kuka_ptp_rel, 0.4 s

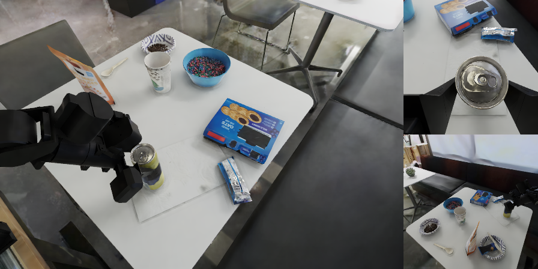R joints -25 81 47 -17 0 0, 335 -154 124, 58 -26 -77, -41 -91 0, 53. Camera 234 -407 566, 44 37 -82, 64 -77 0

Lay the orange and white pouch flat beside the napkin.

PTP_REL {A1 0.10, A2 0.05, A3 -0.07, A4 0.39, A5 0.01, A6 0.29}
GRIP(78.7)
